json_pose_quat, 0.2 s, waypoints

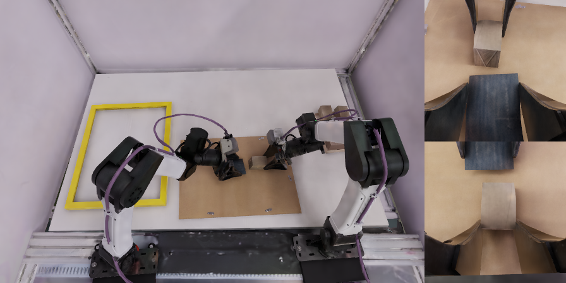R 293 -168 27, -2 89 -46, 100 2 -1, 39. L 284 -65 38, 1 -95 -32, -100 -4 7, 65. Camera -98 30 856, 51 -1 -86, -7 -100 -3
{"right": {"position": [0.293, -0.168, 0.027], "rotation": [0.371, -0.601, -0.609, -0.361], "gripper": 0.039}, "left": {"position": [0.284, -0.065, 0.038], "rotation": [0.423, 0.599, -0.551, 0.398], "gripper": 0.065}}

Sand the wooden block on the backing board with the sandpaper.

{"right": {"position": [0.293, -0.170, 0.025], "rotation": [0.366, -0.607, -0.608, -0.357], "gripper": 0.000}, "left": {"position": [0.288, -0.071, 0.068], "rotation": [0.426, 0.576, -0.550, 0.430], "gripper": 0.024}}
